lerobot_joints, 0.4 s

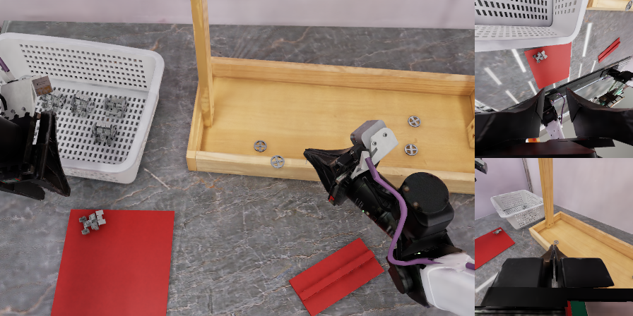R joints 19 84 25 58 -23 -1, 353 -109 160, 74 68 -1, 68 -74 0, 0. L joints 9 93 86 -78 24 9, 277 285 177, 12 -40 -91, -4 -92 39, 45. Camera -23 -3 841, 47 2 -88, 3 -100 0
{"right_j1.pos": 18.7, "right_j2.pos": 84.5, "right_j3.pos": 24.7, "right_j4.pos": 58.0, "right_j5.pos": -22.7, "right_j6.pos": -1.4, "right_grip.pos": 0, "left_j1.pos": 9.0, "left_j2.pos": 93.1, "left_j3.pos": 86.1, "left_j4.pos": -78.4, "left_j5.pos": 24.1, "left_j6.pos": 8.9, "left_grip.pos": 53}

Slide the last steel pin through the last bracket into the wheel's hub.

{"right_j1.pos": 18.7, "right_j2.pos": 84.5, "right_j3.pos": 24.7, "right_j4.pos": 58.0, "right_j5.pos": -22.7, "right_j6.pos": -1.4, "right_grip.pos": 0, "left_j1.pos": 8.5, "left_j2.pos": 94.6, "left_j3.pos": 88.6, "left_j4.pos": -80.7, "left_j5.pos": 17.6, "left_j6.pos": -14.7, "left_grip.pos": 54}
